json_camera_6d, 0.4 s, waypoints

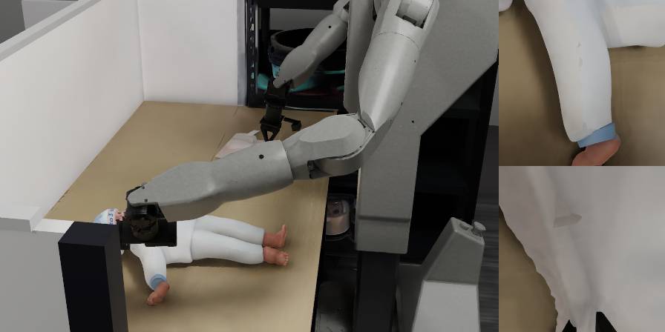R 68 -90 2490, -15 86 49, -29 43 -85, 10. L -234 181 1618, -4 46 88, 100 -4 7, 89. Base. Camera 1010, 0 -90 -43
{"right": {"position": [0.068, -0.090, 2.490], "rotation": [0.944, 0.270, -0.188, -0.294, 0.432, -0.853], "gripper": 0.010}, "left": {"position": [-0.234, 0.181, 1.618], "rotation": [-0.063, -0.885, 0.462, 0.997, -0.036, 0.066], "gripper": 0.089}, "base": [0.000, 0.000, 0.000]}

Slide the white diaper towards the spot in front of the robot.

{"right": {"position": [0.026, -0.035, 2.365], "rotation": [0.968, 0.230, -0.098, -0.191, 0.428, -0.883], "gripper": 0.000}, "left": {"position": [-0.234, 0.181, 1.618], "rotation": [-0.064, -0.885, 0.462, 0.997, -0.039, 0.065], "gripper": 0.090}, "base": [0.000, 0.000, 0.000]}
